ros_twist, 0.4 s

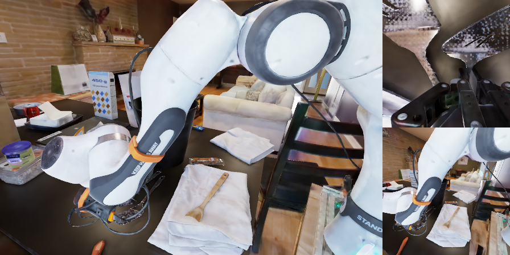R 615 189 16, 10 -63 -77, 99 16 0, 11. Camera 166 502 487, 53 -75 -40, -80 -59 4

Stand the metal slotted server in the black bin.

twist: {linear: {x: -0.019, y: 0.039, z: 0.121}, angular: {x: 0.01, y: 0.00, z: 0.00}}
gripper: {position: 0.000}
